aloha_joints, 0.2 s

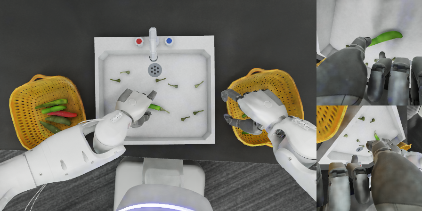R joints 111 -63 -54 108 -72 -8 -1, 419 -194 159, -3 38 -92, -100 -8 0, 36, tips -48 -71 198, -45 -114 196, -24 -75 101, -4 -76 95, 16 -83 86. L joints 81 -39 -28 101 -84 0 -30, 417 36 44, -3 -19 -98, 99 -17 0, 36, tips -47 71 200, -45 115 199, -21 73 101, -1 75 98, 17 80 87. Camera 435 -1 856, -2 1 -100, 1 -100 -1
[1.406, -0.674, -0.491, 1.756, -1.464, -0.006, -0.528, 0.37, -0.047, 0.071, 0.200, -0.045, 0.115, 0.199, -0.021, 0.073, 0.101, -0.001, 0.075, 0.098, 0.017, 0.080, 0.087, 1.941, -1.095, -0.949, 1.881, -1.259, -0.146, -0.009, 0.38, -0.048, -0.071, 0.198, -0.045, -0.114, 0.196, -0.024, -0.075, 0.101, -0.004, -0.076, 0.095, 0.016, -0.083, 0.086]

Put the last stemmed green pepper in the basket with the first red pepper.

[1.383, -0.662, -0.495, 1.734, -1.473, -0.024, -0.527, 0.33, -0.046, 0.072, 0.199, -0.045, 0.114, 0.199, -0.021, 0.073, 0.101, -0.001, 0.075, 0.098, 0.017, 0.080, 0.087, 1.941, -1.095, -0.949, 1.881, -1.259, -0.146, -0.009, 0.40, -0.048, -0.072, 0.198, -0.045, -0.114, 0.196, -0.024, -0.075, 0.101, -0.004, -0.076, 0.095, 0.016, -0.083, 0.086]
